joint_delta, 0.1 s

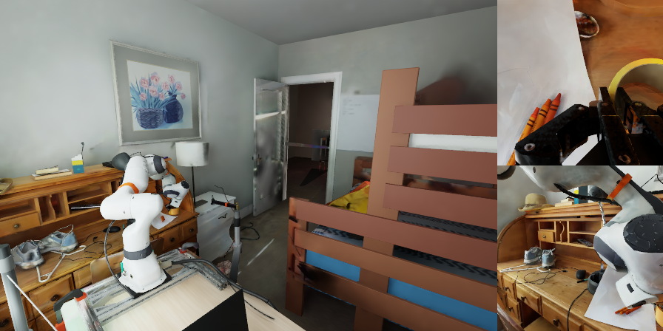R joints -31 55 -15 -84 87 142 67, 625 -482 220, 67 5 -74, 8 -100 1, 13. Camera -1081 362 971, 68 -70 -21, -72 -70 0

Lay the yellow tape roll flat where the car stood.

R486538508551512492504487
